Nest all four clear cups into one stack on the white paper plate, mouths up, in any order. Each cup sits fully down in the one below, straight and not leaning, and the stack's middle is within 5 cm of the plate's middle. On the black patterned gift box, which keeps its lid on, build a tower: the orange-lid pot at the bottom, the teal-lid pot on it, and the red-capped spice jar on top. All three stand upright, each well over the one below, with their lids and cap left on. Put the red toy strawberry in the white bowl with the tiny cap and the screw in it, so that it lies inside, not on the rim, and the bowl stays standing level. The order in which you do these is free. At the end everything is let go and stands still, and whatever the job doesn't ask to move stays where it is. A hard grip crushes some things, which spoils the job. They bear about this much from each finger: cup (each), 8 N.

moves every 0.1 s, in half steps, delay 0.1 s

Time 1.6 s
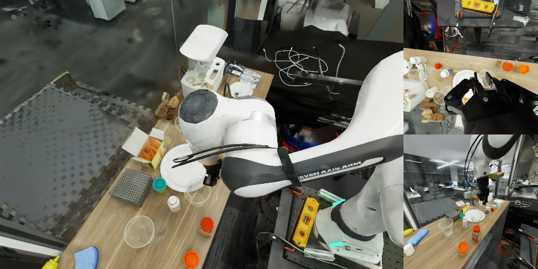C555 R512655315517598511469515406025e613548291

R426554468510508509500
R425552467510508508500
R426550469510508508500
R440538478506506506500
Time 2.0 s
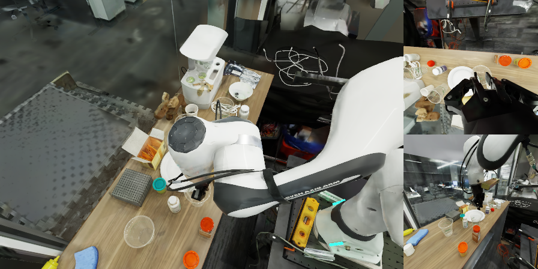C555 R505662310513598514466517407025e606549292

R445532482506506506500
R451526488506506506500
R453522489506504506500
R458520488504504506500
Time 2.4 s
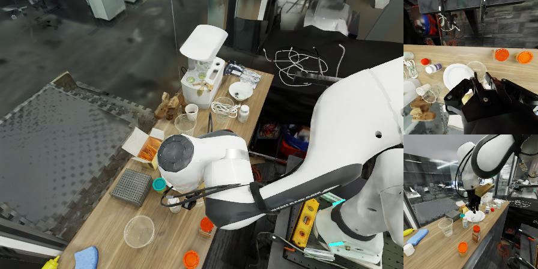C555 R497668306511598516463519409025e599552293

R465516491505504504500
R468512494505504504500
R470510495505502504500
R472510495505502504500
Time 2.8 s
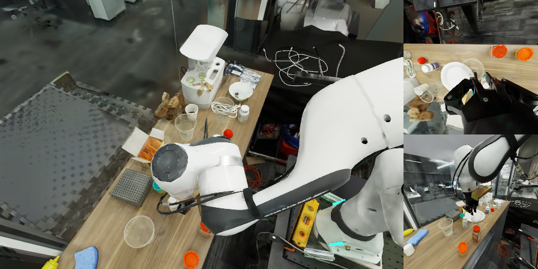C555 R494671304510598517462520410025e595553293

R472510495505502504500
R472512495503502503500
R474510496
R478506497
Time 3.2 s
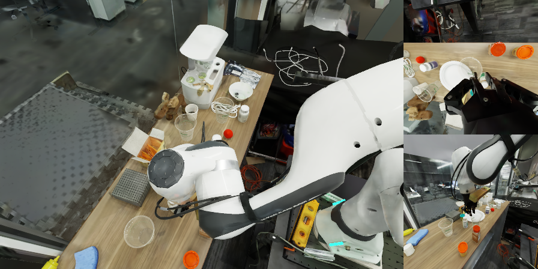C555 R492672303510598518461520410025e593554293

R481504500
R485500501
R487500502
R487498502
